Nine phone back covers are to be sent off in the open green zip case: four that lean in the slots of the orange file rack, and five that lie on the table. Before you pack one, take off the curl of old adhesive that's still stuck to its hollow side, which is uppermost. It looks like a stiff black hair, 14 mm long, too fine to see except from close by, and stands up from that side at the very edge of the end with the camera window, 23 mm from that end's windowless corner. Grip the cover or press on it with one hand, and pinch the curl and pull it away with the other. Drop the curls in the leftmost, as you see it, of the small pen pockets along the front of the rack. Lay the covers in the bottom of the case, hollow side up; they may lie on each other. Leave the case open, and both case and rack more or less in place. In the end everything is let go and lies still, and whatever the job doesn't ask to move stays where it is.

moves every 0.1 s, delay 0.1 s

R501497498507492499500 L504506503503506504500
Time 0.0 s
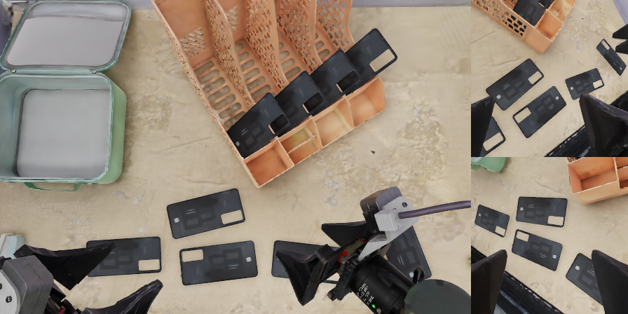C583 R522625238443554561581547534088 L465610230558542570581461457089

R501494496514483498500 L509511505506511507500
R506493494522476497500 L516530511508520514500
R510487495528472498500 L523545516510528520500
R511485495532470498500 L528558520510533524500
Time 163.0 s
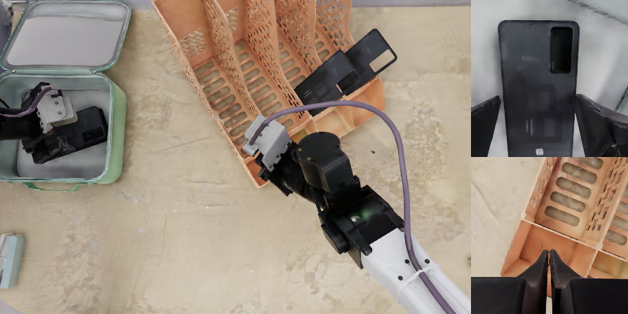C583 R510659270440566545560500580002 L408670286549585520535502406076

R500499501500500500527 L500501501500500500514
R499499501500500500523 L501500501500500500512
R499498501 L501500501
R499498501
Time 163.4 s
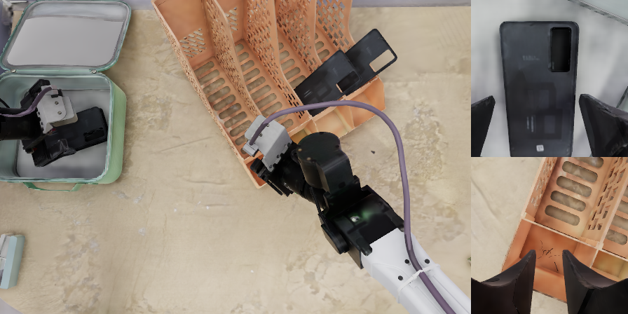C583 R510659270441567545560500580028 L408670286549585520535502406088

R499498502
R499498502
R500498500 L501499499499500499500
R501498499499500500500 L501498497
R502484494498500499500 L503483491496500498500
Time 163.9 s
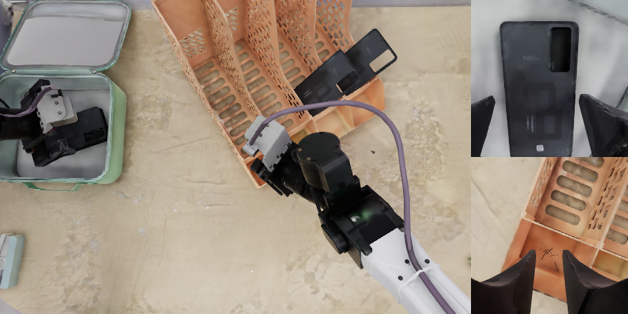C583 R510659270441567545560500580028 L408669286550585520535502406088

R503471490497500499500 L505468486493500497500
R501453495499500504500 L506445491497500498500
R499439504503500510500 L507430496500501498500
R510449513501503515500 L516440493502502496500
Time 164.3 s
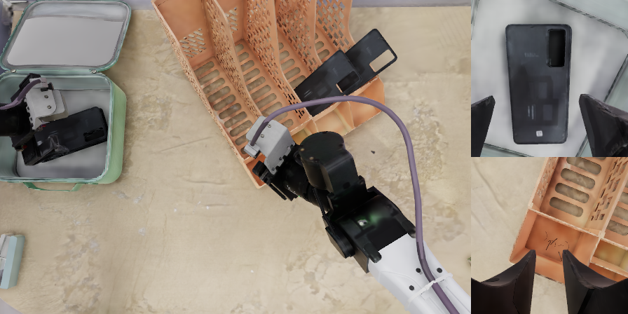C583 R511654268441569542560502580028 L408660286550585519535501406088

R524466519497507517500 L525453489503503494500
R530482520494509516500 L529474484501503493500
R531487520492509516500 L536486480499504491500
R528486518493508518500 L539493477499504490500
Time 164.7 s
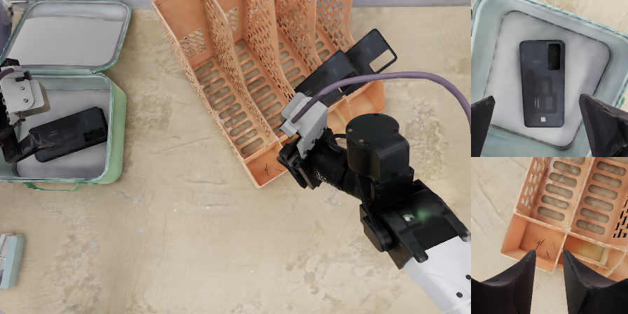C583 R519644273436561546564510576028 L413644286553582523532506406088

R526486518494507518500 L538496477498504490500
R530486522494509519500 L539493480501504491500
R530488524494509519500 L540490484503504491500
R528490523494508519500 L538492484502503491500
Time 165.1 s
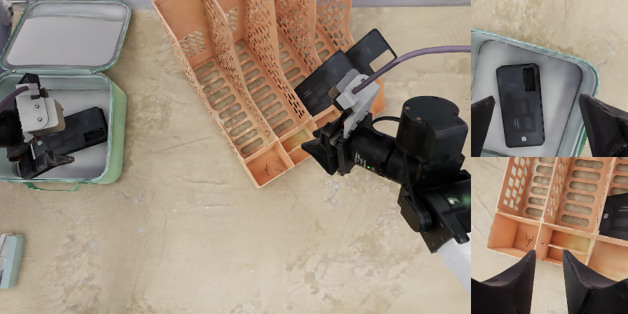C583 R530641279432555549569524568028 L425641278560578519527503404088

R529493527494508519500 L539491484502503490500
R529492529494508519500 L539491484502502490500
R527489531496508518500 L538493484501502490500
R528488533497508517500 L540492484501503490500
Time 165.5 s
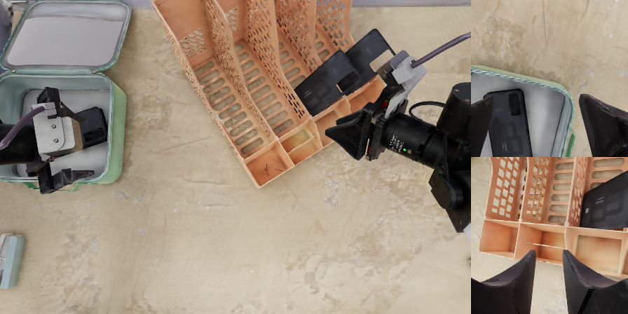C583 R541642285429548552571540559028 L436638272566573517522503403088

R528489535497508517500 L541492484501503490500
R526490533497507515500 L537494485501502490500
R529492534497508516500 L537494483500503490500
R530493534496508516500 L537493484501503490500
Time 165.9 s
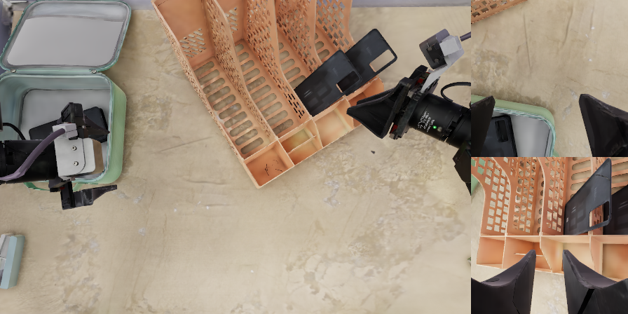C583 R550641294429541557570552550028 L448634265573567515517503402088

R522493527498506513500 L528497489500502492500
R521494527498506511500 L522499491499501494500
R519494526499506511500 L517500494499500495500
R510497528500505509500 L511504496498500496500
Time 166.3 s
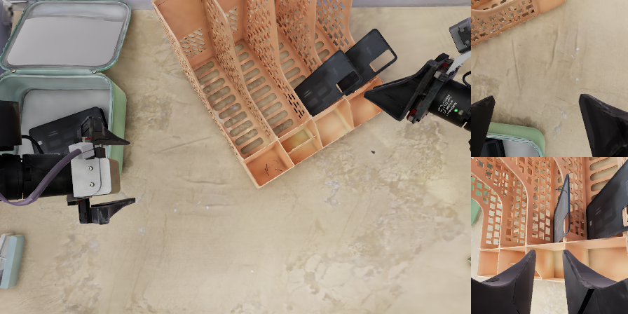C583 R558641301429536561567561542028 L457631261577563513513504401088

R504503527501504506500 L508505496498500497500
R492508522501502504500 L506504499498500497500
R485508519502501503500 L504505499
R486505517502501502500 L503505500
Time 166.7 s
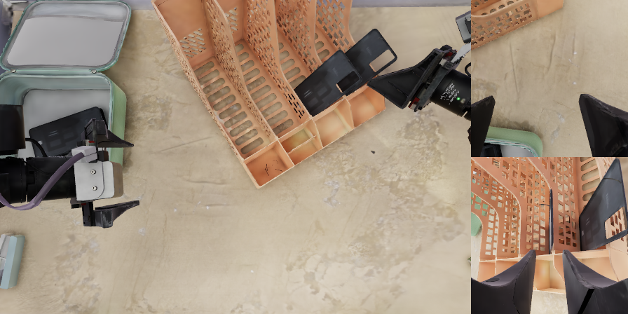C583 R559644307429533562565565539028 L458631260578562513513504401088

R487505515 L503505500
R491505514 L503506500
R495504513502503500500 L503506500
R496506512502503500500 L502505500
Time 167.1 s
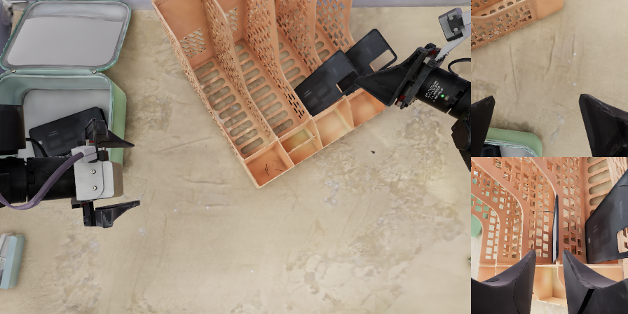C583 R555645308428532562564566540028 L459631260578561513513503401088

R495507511 L502503500
R495509510 L501502501
R494511508 L501502500
R494513507499502501500
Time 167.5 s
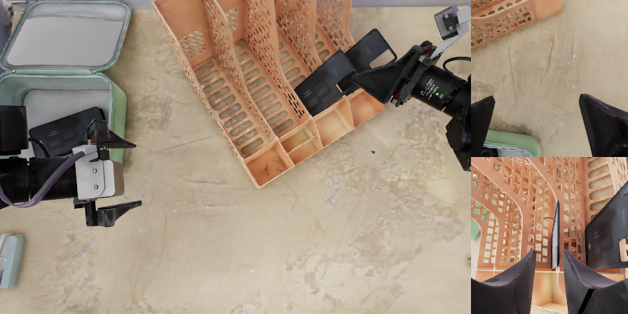C583 R553645309428531562564564542028 L459632260579560513514502401088

R495513505 L500502500
R497513504498502501500
R499512504497502501500
R499512503497502501500
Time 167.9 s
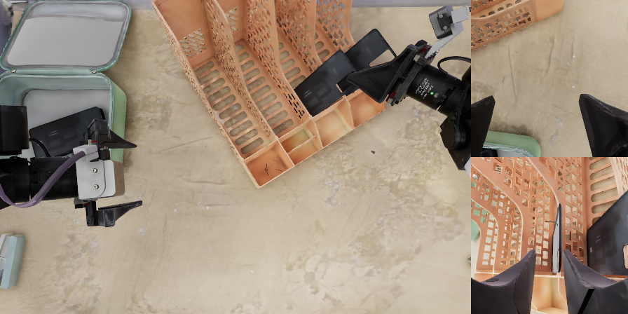C583 R552646310428530562564564542028 L459632260579560512514502401088

R499512503497502501500
R499511503498503501500
R499509503498502500500
R500506502
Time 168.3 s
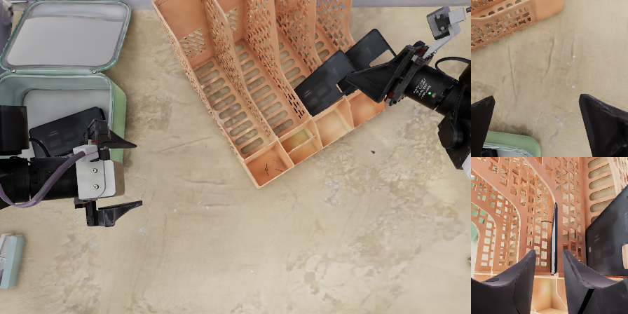C583 R552648310429531563564565541028 L459632260579560512514502401088

R500503501
hold
hold
hold
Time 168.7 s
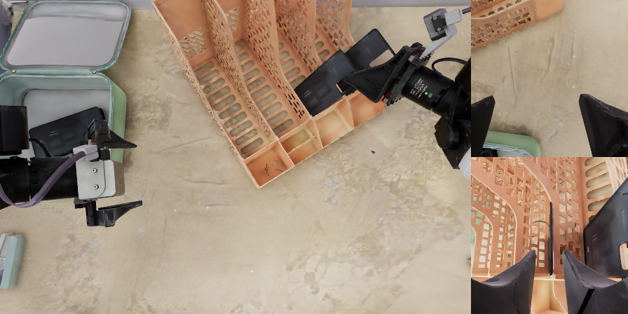C583 R551649311429532563565566539028 L459632260579560512514502401088

R500499500500500500472
R500499500500500500472
R500499500500500500483
hold
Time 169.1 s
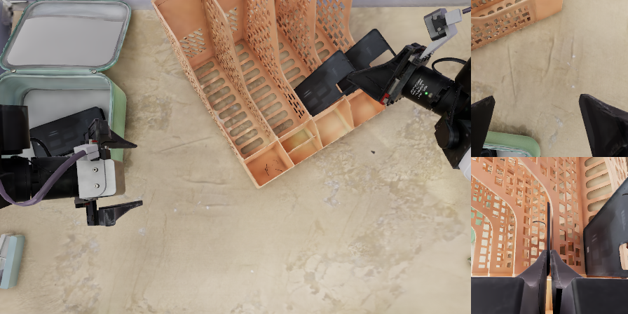C583 R551649311429532563565566539003 L459632260579560512514502401088

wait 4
R501499498499500501498
R501499497497499501498
R504486499497500501498
R507472501497500501498
R506457500497500501498
R505444500
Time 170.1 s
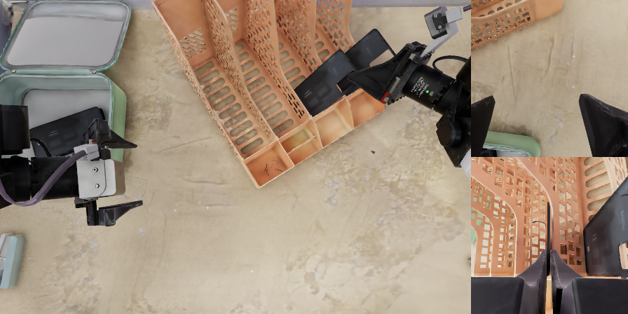C583 R552648311430533563565566537003 L459632260579560512514502401088

R505447497
R505440497
R506436497503500501498
R506438499504500501498
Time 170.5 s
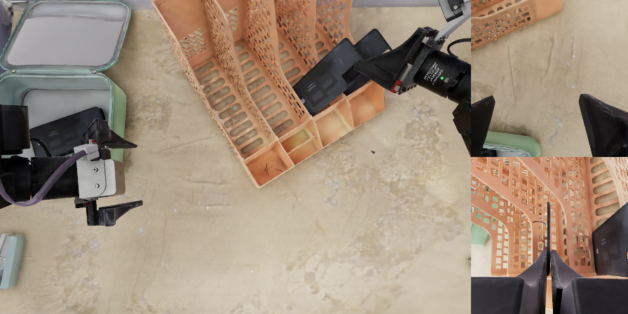C583 R552638312429535562565568536003 L459632260579560512514502401088

R503439494506503502498
R500441489508507504498
R493455475506509505498
R487469465504511506498
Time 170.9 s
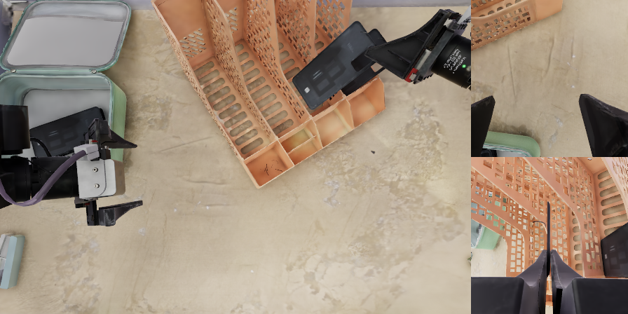C583 R552626312431532565565567536003 L459632260579560512514502401088

R484481462503511506498
R480486464503511507498
R481487466503512507498
R485487467504513507498
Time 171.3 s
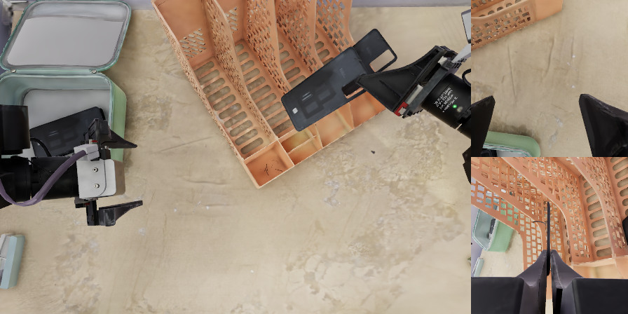C583 R547626299436531570564572528003 L459632260579560512514502401088

R486485467504514507498
R486484467505514507498
R486485469504514507498
R486487468504515507498 L502499500
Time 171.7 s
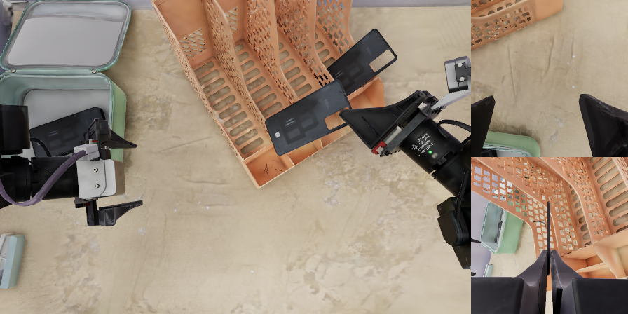C583 R540627285441529576563575519003 L459632260579560512514502401088

R488490468503516507498 L504498500501500499500
R490492469503516507498 L505498500
R491492470503517508498 L514494496502500497500
R491493470503518508498 L522491492502500494500
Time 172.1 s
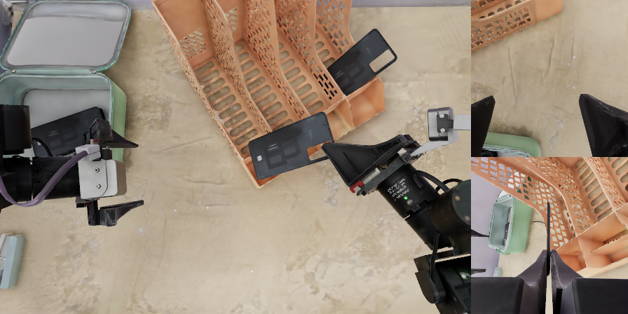C583 R534628273448528581561578512003 L460632260579560512513503401088

R492495471502517508498 L527489489502501493500
R493494471502518508498 L534484483503502491500
R495494473502519508498 L538480482504503490500
R495496472501519508498 L541480479503503489500
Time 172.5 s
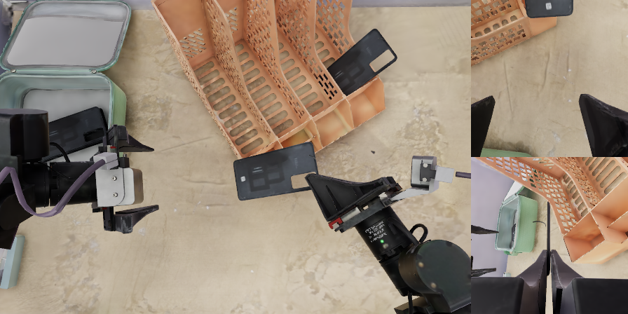C583 R527629260455525585558582506003 L468631257582557511511503401088

R495498471501517507498 L542479478503503489500
R496500471500516507498 L541480478503503489500
R498504474499515505498 L537482480503503489500
R496506476498512504498 L538482481503503489500
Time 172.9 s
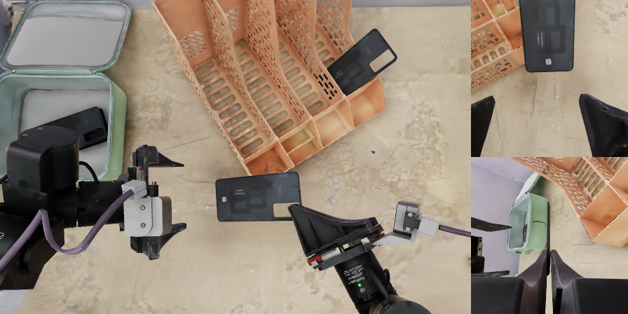C583 R520628248459521589552585504003 L481627250586550507506505400088

R497506479498511503498 L536483482503503490500
R501506486499509502498 L527486487503502492500
R504506492499508501498 L525492491503501493500
R507505497499507501498 L521497496503499495500
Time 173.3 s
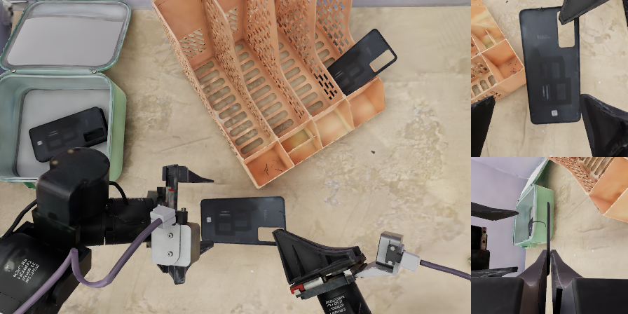C583 R515629240461521590549587501003 L492624244590543503501506400088

R507503499499506500498 L518501498502498496500
R506504499499504500498 L516502499502498497500
R506504500499504499498 L512504502503497498500
R507503501500504499498 L509506503502497499500
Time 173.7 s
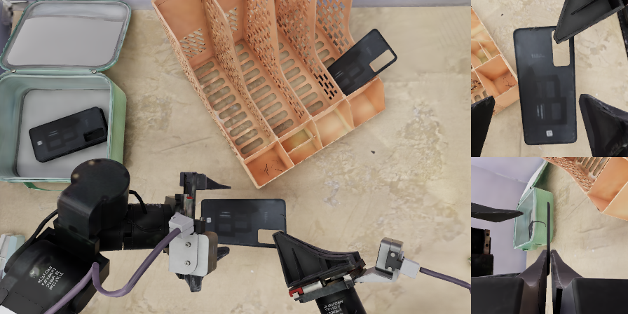C583 R515629239464520591548588499003 L498625242592540501499507400088

R506503501500503499498 L508507503502497500500
R506503501 L507507503501497501500
R505504501 L506510503500497501500
R504503500 L505513503500497502500
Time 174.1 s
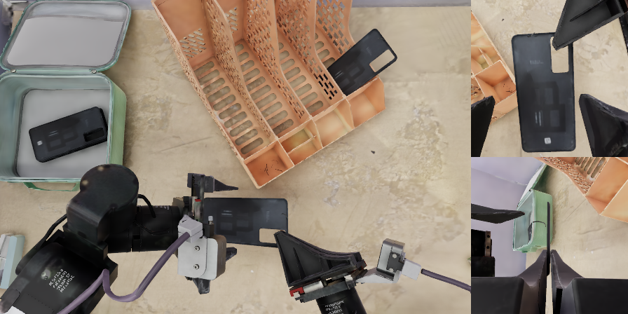C583 R516629239465520592548587499003 L500625241592539502498508400088

R502502500 L504514502499497502500
L502512502500497502500
L501509503500497501500
L500507504500497501500
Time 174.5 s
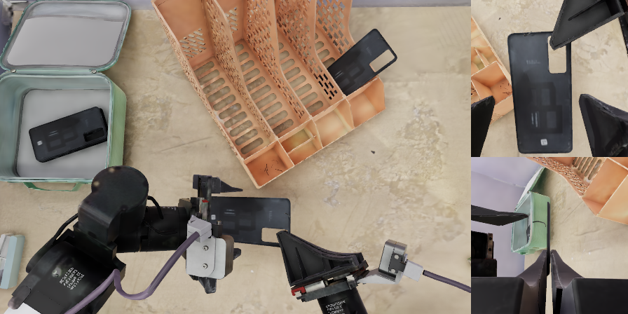C583 R517630239467521592549587498003 L502627241592540501498507400088

L499507504500497501500
L499507504
L499507504
L499506503
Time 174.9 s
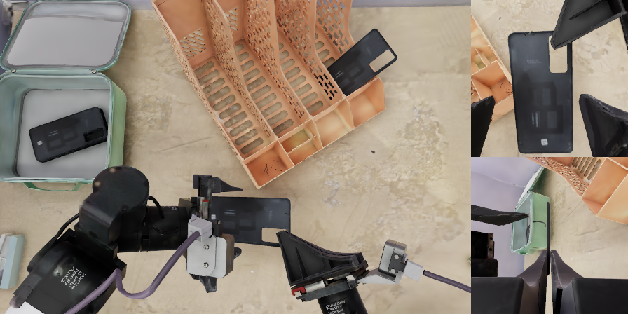C583 R517630239467521592549587498003 L502627241592540502499507400088

L499504502
L500501502
hold
hold
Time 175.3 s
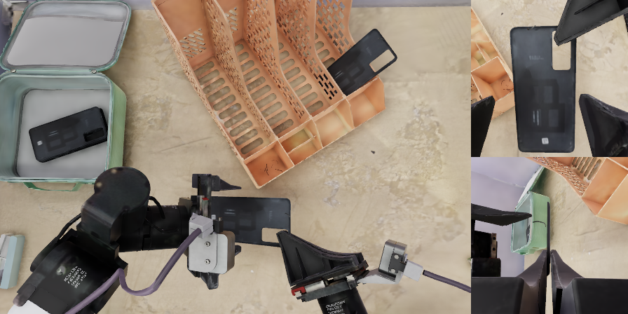C583 R517630239467521592549587498003 L501629242591541503501507400088

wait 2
L502505498499500501500
L504509498497499502500
L504510498497499502500
L504511498497500503500
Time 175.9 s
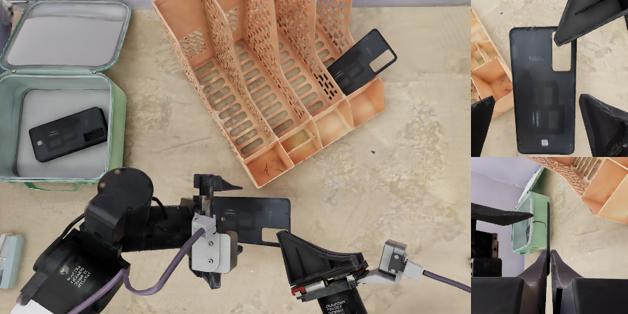C583 R517630239467521592549587498003 L502630241591542503501506400088

L504509498497500502500
L503506499
L503506499498500501500
L503505500498501501500
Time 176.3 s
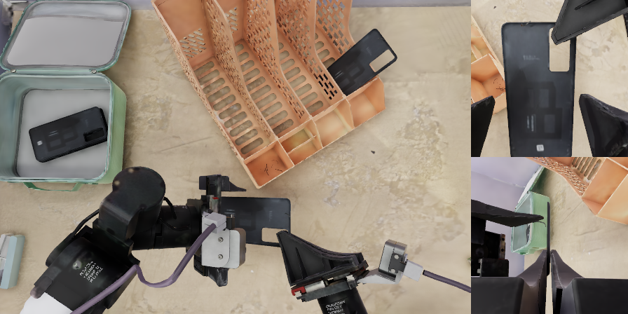C583 R517630239467521592549587498003 L503633241590544502501503400088

L504506500
L504506500498501501500
L503502500
L502499501
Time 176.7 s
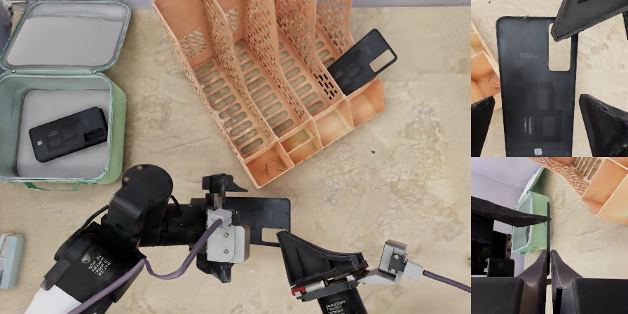C583 R517630239467521592549587498003 L504636241589545500500500400088

L501497502
L501496502
L501496501
L501496501
L501496501
L501496501
L501496501
L501496501
L501496501
L501497501
L501498501
